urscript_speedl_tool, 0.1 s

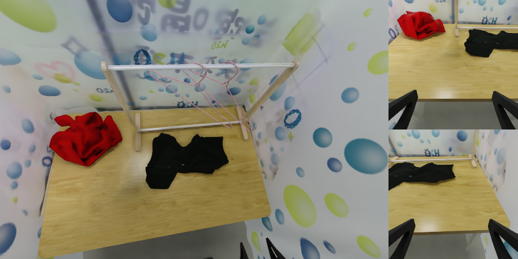R 317 648 -141, -10 34 94, 99 1 10, 99. L -130 660 -206, -9 36 93, 99 -3 11, 100. Base. Camera 794, 13 90 41, 99 -15 0

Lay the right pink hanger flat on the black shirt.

speedl(in_tool([0.000, 0.000, 0.000, 0.00, 0.00, 0.00]), a=5) # right
rq_move(2) # right
speedl(in_tool([0.000, 0.000, 0.000, 0.00, 0.00, 0.00]), a=5) # left
rq_move(2) # left
set_base([0.042, 0.029, 0.00])
